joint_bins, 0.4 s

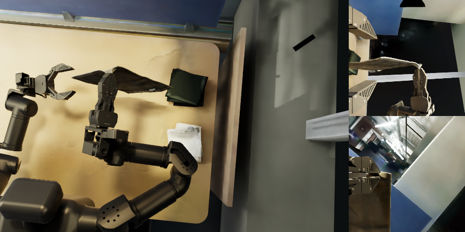R joints -57 -53 70 -143 -64 -39 -89, 488 -159 454, 100 -4 5, 1 -65 -76, 9. L joints -24 18 -14 -79 37 -1 -69, 509 32 266, 19 -94 28, -98 -19 0, 93. Camera 249 -408 1435, 13 1 -99, 9 -100 0

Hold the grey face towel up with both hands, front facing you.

128 128 128 128 128 128 128 0 125 125 124 129 126 129 132 213
